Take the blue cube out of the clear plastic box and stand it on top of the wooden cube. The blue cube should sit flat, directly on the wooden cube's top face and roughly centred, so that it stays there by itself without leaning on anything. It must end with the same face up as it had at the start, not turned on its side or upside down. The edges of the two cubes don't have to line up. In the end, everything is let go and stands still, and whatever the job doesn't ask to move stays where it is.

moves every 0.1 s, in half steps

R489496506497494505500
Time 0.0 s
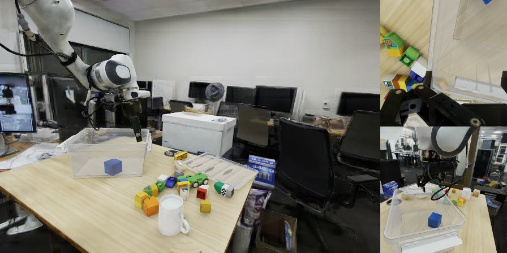C514 R451566435524596489471518594088e381445353

R478490512496486511500
R455488523492474522500
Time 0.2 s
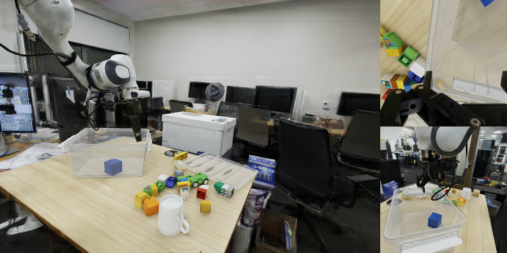C514 R449566436523597489467519592088e381445353

R436484530487464531500
R425494534487458537482
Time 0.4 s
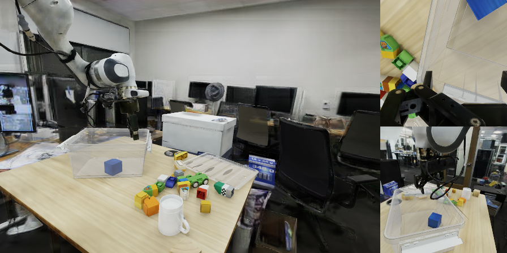C514 R444565438517598487457519588087e381446354

R421508533485454541482
R426532526486452543485
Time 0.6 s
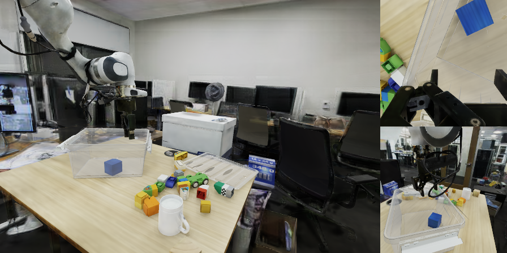C514 R437566440510598485446518582072e381446355

R430548519484452544495
R443564509484452544500
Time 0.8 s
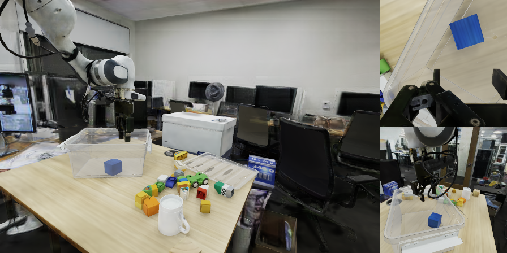C514 R431569440502598481434515574070e383449357

R450572503486452545500
R465570498487456541500
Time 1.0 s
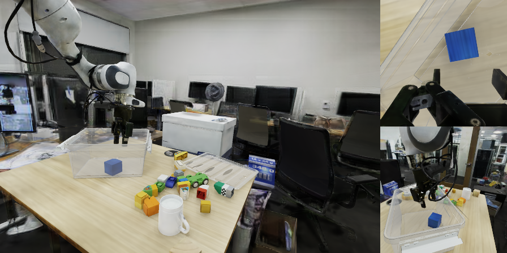C514 R427575440495597477424511565070e385452360

R477564494489460539500
R487548494492470532500
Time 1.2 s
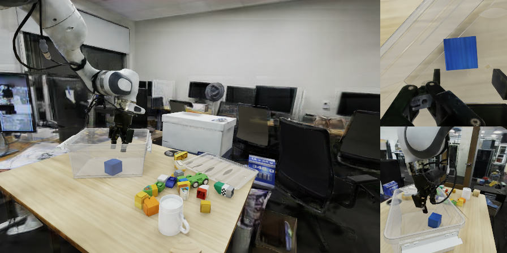C514 R426581438490596473418507556070e388455363

R493532497495478525500
R496514503497486519500
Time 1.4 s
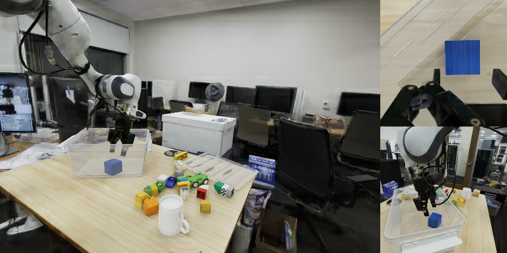C514 R425584437487595471414504551070e390458364

R497500507498492513500
R496492509500498510500
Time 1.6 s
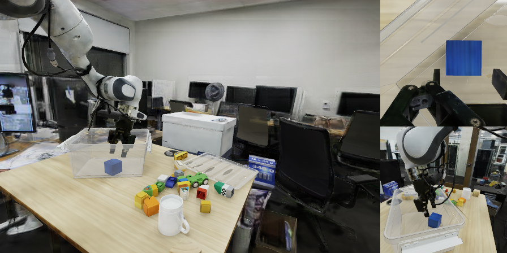C514 R425585437486594470413503550070e390459365

R495490507501500508500
R497492507501500508500
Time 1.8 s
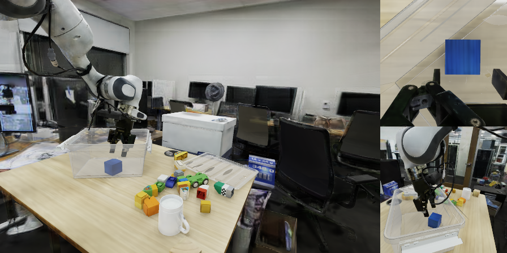C514 R425584438486594470413503550070e390459365

R497492505501500508500
R499494504
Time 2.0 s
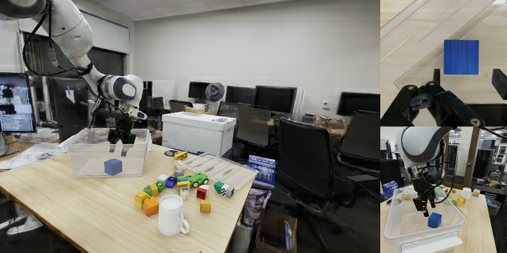C514 R425584438484594470413501550070e391459365

hold
hold
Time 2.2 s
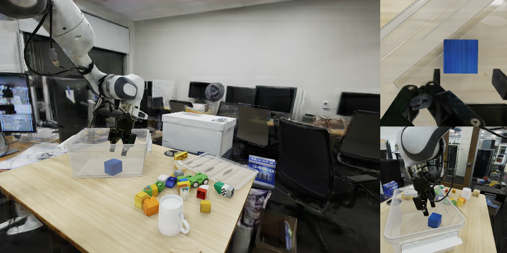C514 R425583438483594471413500550070e391459365

hold
hold
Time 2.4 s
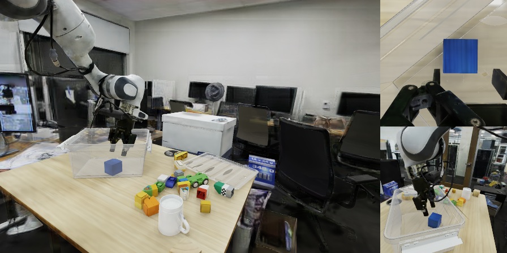C514 R425583438483594471413499550070e392459365

hold
hold
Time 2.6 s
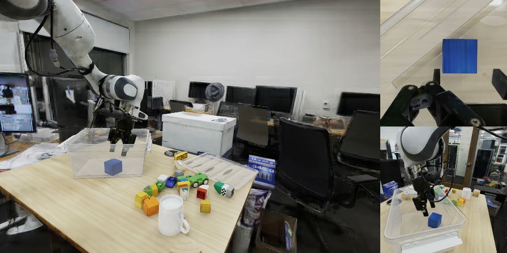C514 R425584438482594470413499550070e392459365

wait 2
R496520491
R493542483
R490562478
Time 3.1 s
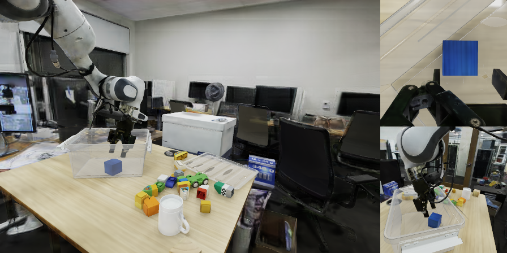C514 R424586437482594470413499550070e392460365

R489574476
R490566479
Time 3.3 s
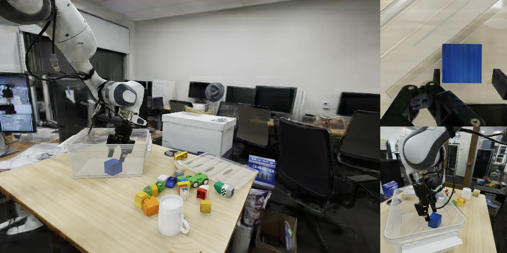C514 R423591436481593469413499550070e393461366

R495554483
R498532488
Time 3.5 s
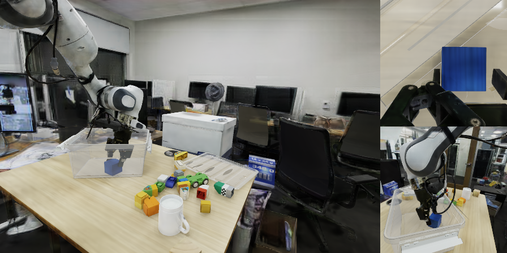C514 R422595435481593469413499550070e393463367

R502516491
R503506495503500495500
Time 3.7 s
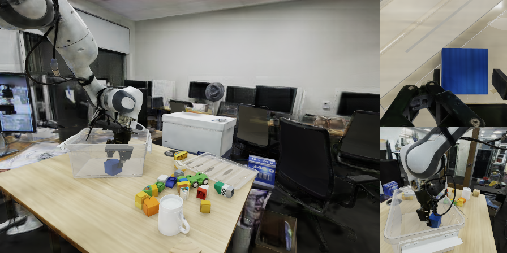C514 R422596434481593469413499550070e393463367

R505504495503500495500
R505504495503500495500
